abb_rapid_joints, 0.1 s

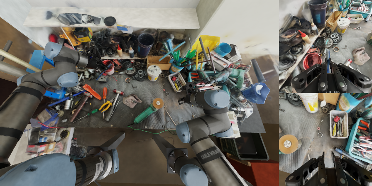R joints -72 -80 -131 -48 85 -6, 440 -330 138, 21 -2 -98, 38 -92 10, 29. L joints -72 -105 -99 -57 61 76, 655 237 200, 28 -43 -86, -87 -49 -4, 11. Camera 290 -16 786, 28 1 -96, 2 -100 0
T_ROB_R: MoveAbsJ [-72.3,-79.7,-130.9,-48.1,85.5,-6.0], vmax, fine, tool0;
T_ROB_R: g_MoveTo 29.0;
T_ROB_L: MoveAbsJ [-72.2,-105.0,-99.0,-57.0,60.8,76.0], vmax, fine, tool0;
T_ROB_L: g_MoveTo 11.4;

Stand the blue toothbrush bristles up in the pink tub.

T_ROB_R: MoveAbsJ [-63.5,-65.7,-139.4,-59.7,86.9,-0.9], vmax, fine, tool0;
T_ROB_R: g_MoveTo 34.8;
T_ROB_L: MoveAbsJ [-65.0,-108.4,-100.9,-40.5,33.7,67.4], vmax, fine, tool0;
T_ROB_L: g_MoveTo 0.0;
